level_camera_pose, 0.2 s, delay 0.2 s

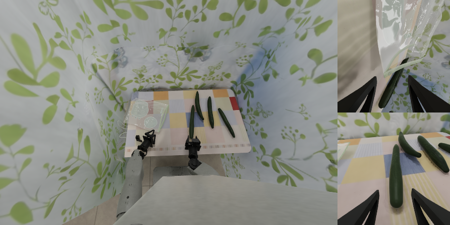R 164 879 214, 9 35 93, 99 2 -11, 54. L -128 902 251, 41 39 83, -6 -89 45, 52. Base. Camera 961, -1 90 43, 100 1 0
R541720303509535593599502489054 L468726313541539583494411545052 B500500500

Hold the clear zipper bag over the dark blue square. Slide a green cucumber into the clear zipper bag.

R543720305511535593599501488055 L468726313541539583494411545051
